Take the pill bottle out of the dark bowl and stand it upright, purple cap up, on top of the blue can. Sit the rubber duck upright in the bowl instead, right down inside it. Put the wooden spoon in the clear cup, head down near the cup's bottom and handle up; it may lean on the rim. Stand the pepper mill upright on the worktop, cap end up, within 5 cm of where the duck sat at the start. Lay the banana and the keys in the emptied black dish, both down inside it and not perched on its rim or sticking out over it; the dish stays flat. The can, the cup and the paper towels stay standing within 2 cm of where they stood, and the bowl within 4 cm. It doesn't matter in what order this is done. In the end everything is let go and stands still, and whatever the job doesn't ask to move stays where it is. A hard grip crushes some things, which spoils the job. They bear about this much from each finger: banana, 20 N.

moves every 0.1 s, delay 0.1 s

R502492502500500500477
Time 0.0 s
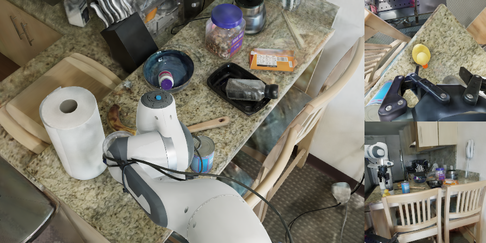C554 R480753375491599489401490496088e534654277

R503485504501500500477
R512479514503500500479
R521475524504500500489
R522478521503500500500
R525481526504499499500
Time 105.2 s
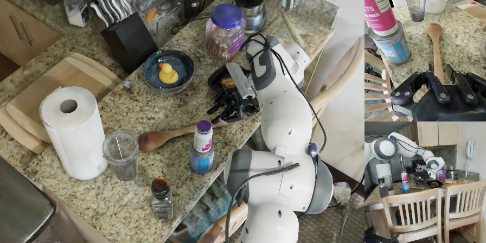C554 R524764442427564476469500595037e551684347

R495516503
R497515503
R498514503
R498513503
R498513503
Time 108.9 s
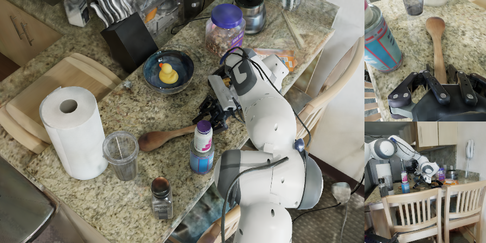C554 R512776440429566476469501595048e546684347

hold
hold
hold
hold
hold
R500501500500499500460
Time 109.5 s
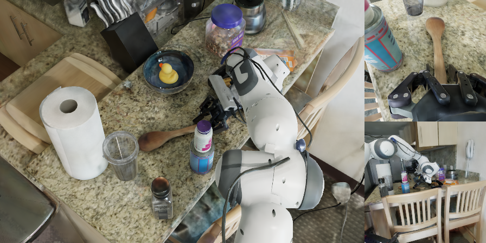C554 R513776441428565476469501595048e547684347

R500501500500499500460
R500501500500499500460
R500501500500499500465
R500501500500500500475
R500501500500500500476
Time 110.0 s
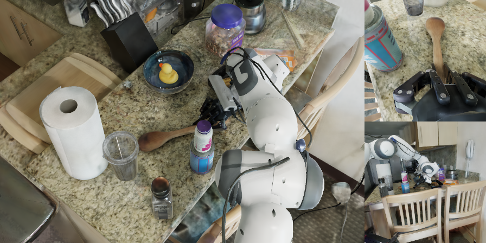C554 R513776441428565476469500595024e547684347

R500501500500500500476
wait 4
R500491500500500499490
R499480500
R497460501502500494490
R494442501503501490490
R491427500503502485490
R488420498504503482490
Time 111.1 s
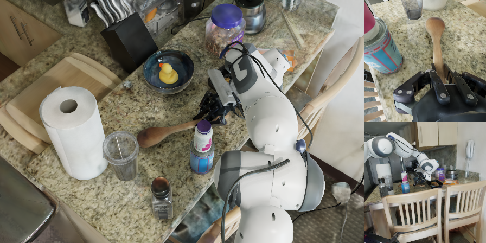C554 R512768442430568479469498595024e545680344

R487419496504503480490
R488422495504504479490
R489426495504505479490
R490428496505505479490
R489429495505505478490
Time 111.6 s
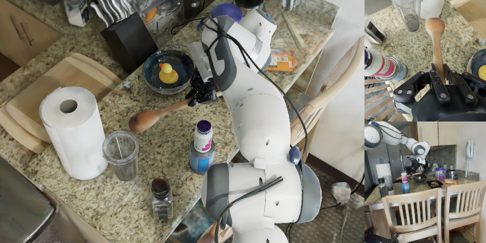C554 R506739442447583486470497595024e538669332

R488428493505505478490
R485429488504505478490
R483429485504505478490
R481432480504505477490
R479434477504505477490
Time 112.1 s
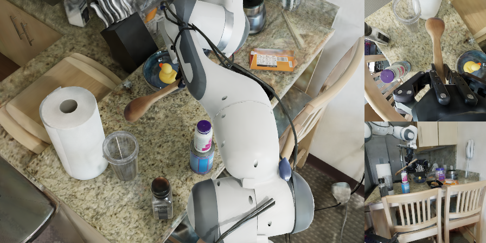C554 R499713438470595496472495596024e532663323

R475439471505505475490
R472442467505505475490
R469449462505505474490
R467454459505504474490
R469464462504504476490
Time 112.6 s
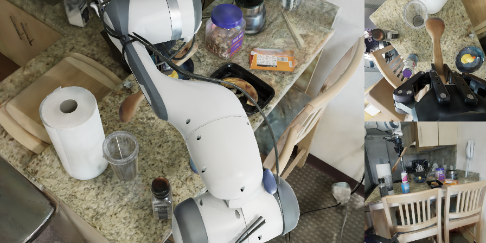C554 R487693426500600503472497596024e525661317

R472471465504504478490
R476477471504505481490
R476481475504505483490
R476484478503505484490
R477486481503504486490
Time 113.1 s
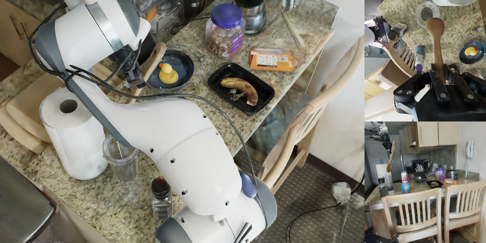C554 R476683412526596509471499596024e517662315

R480489487502504489490
R483493490502504491490
R486495492502505493490
R488496493502505494490
R490496493502504495490
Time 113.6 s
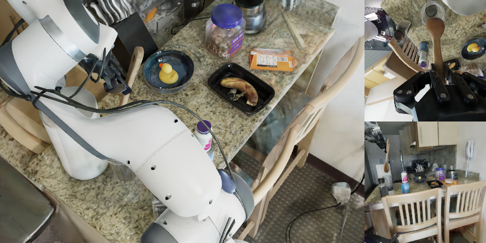C554 R469682406539591511472501596024e510664316

R492496494502504496490
R495499496501504497490
R497501497501504498490
R498504498501504498490
R499505498501504498490
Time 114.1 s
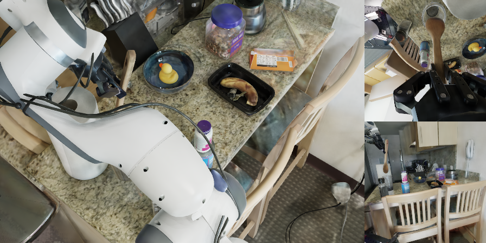C554 R466683404542590511472501596024e507666317

R499503498501503498490
R500502498502503498490
R500500498502503499490
R500499498502503499490
R500498499502502499490
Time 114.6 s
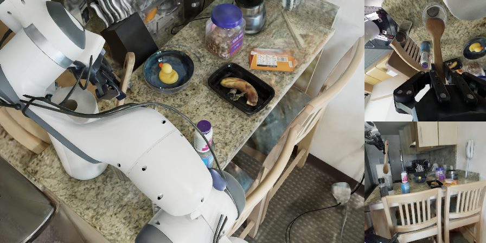C554 R466684404543590510473502596024e507666317

R500498499502502499490
R501498499
R501498499
R501498499
R502499499
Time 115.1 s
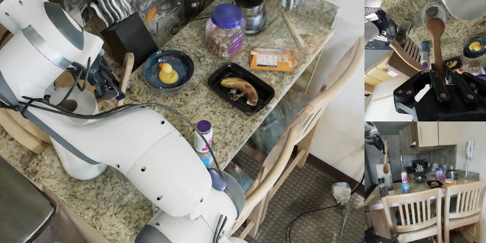C554 R465684404544589511475500597024e507666317

R502499499
R502499499
R502499499
R502499499
R502499499
R502500499
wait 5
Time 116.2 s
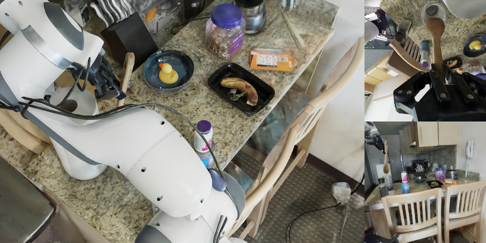C554 R466684404544589511475500597024e507665316

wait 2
R499509499
R500518499
R499532500
R498543502
R499546502
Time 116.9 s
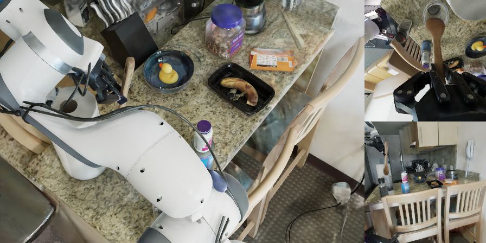C554 R466689403546588511475502597024e509664315

R501548501501500503490
R501549499502500503490
R501538499502500503490
R500537498502501503490
R499538499502501504490
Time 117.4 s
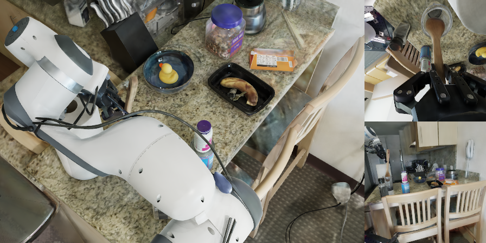C554 R466704404547588510474502597024e513661311

R497540500502500504490
R497538501502500504490
R497528501502500504490
R496523500502500504490
R496518500502500504490
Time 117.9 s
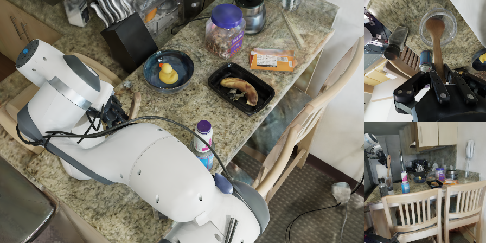C554 R467718403547588511474502597024e515660308

R495516501502501504490
R495514501501501504490
R494512502501501504490
R494511503501500504490
R493510503501500505490
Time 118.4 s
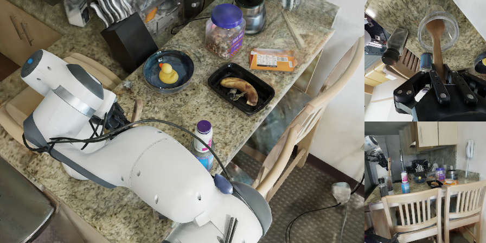C554 R468724403548587510475502597024e516659307

R493510503502500505490
R493509503502500505490
R493506503502501504490
R493503503502501504490
R492500504501500504490
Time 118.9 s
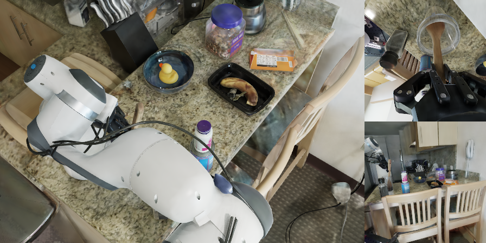C554 R468728402547588511474502597024e516659307

R492500504501500504490
R492499504501500504490
R492499504501500504490
R493499504501500504490
R495499503
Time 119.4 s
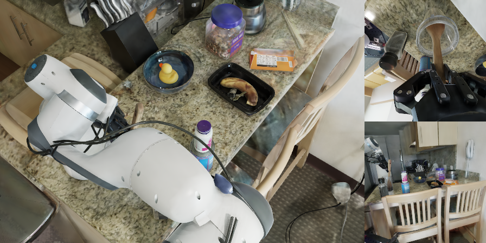C554 R467728403546588511475501597024e516659307

R496499502
R497499501
R498500500
hold
hold
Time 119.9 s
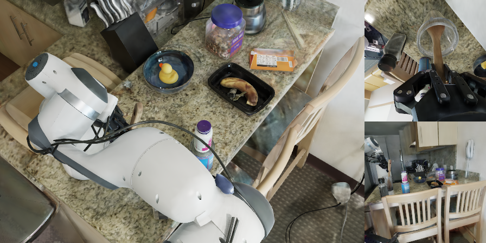C554 R466728403544589511475500597024e516659307

hold
hold
R500500500500500500522
R500500500500500500522
R500500500500500500522
R500500500500500500514
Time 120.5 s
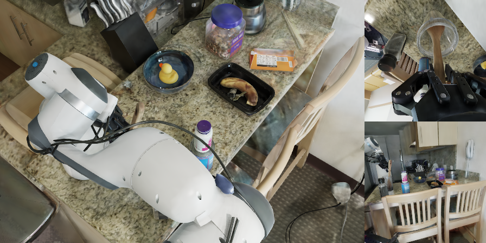C554 R466728403544589511475500597037e516659307

R500500500500500500505
hold
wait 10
R496492499
R493484498
R494474494
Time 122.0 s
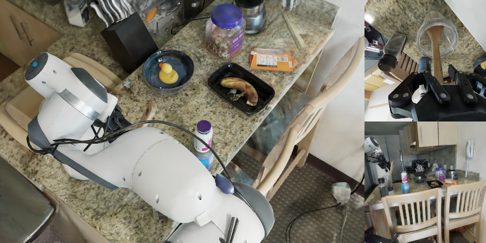C554 R466727403543589512474500597046e516659307

R497468490
R499460481
R499455475
R498459475498500498500
R498464478498499498500
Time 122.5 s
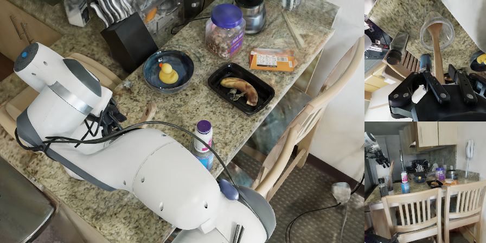C554 R464715400542590513475497597046e517658305

R499478486497499498500
R500489492497499498500
R501497496496499498500
R502499497496499497500
R502500497496499497500
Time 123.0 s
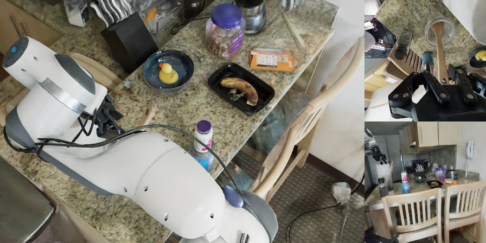C554 R463708396542590514475496597046e518657303

R501499497497499498500
R500500499497499498500
hold
hold
R499500502
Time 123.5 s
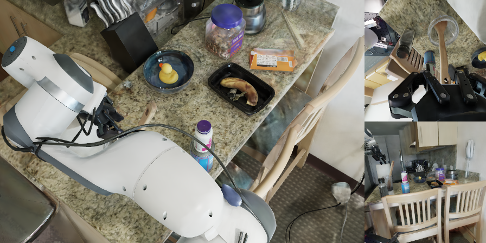C554 R464708395544589512475500597046e517658303

hold
hold
hold
hold
hold
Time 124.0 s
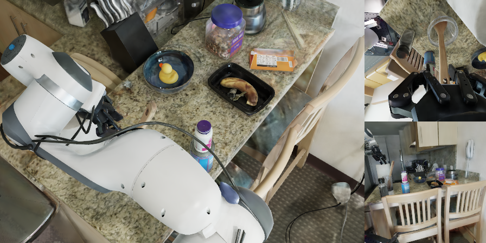C554 R463708395544589511475501597046e516658304

hold
hold
hold
hold
hold
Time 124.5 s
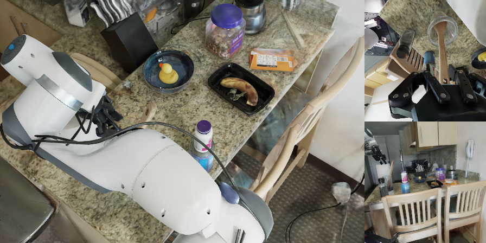C554 R463708395544589511475501597046e516658304

hold
hold
hold
hold
hold
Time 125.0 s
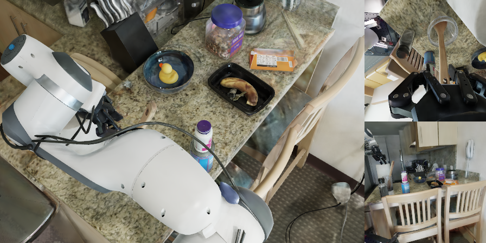C554 R463708395544589511475501597046e516658304

done
